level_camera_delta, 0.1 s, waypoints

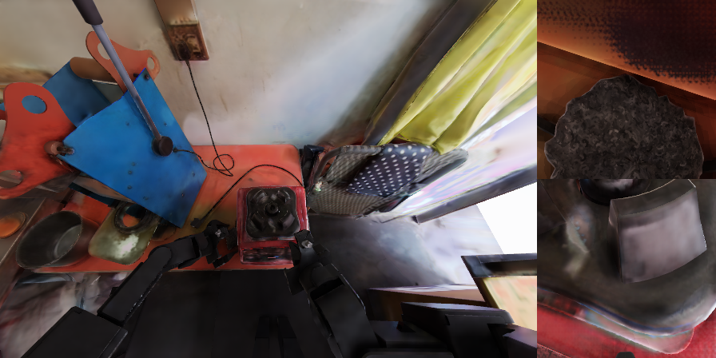R 60 455 69, -32 66 69, 92 3 39, 0. L -136 640 121, 62 70 35, 43 6 -90, 95. Base. Camera 1382, 0 86 50, 100 0 0

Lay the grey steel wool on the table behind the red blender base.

R508510500499500495500 L498502501500499501494 B500500500
